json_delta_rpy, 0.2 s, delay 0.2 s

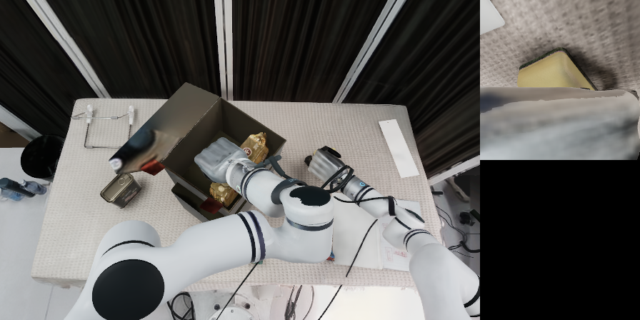R 543 -294 20, 32 -36 -88, 47 86 -18, 102, tips -25 72 134, -32 160 136, -31 81 79, -47 80 71, -69 77 75. L 428 -2 257, 12 -41 -90, 75 63 -19, 41, tips 8 94 118, 25 128 144, 27 77 83, 41 81 70, 58 76 64. Camera 210 1 861, 37 -2 -93, 1 -100 2

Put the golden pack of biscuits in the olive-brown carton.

{"left": {"position": {"x": 0.2, "y": -0.1, "z": -5.6}, "rotation": {"roll": 0.8, "pitch": 0.9, "yaw": -0.4}, "grip": 0.15}}
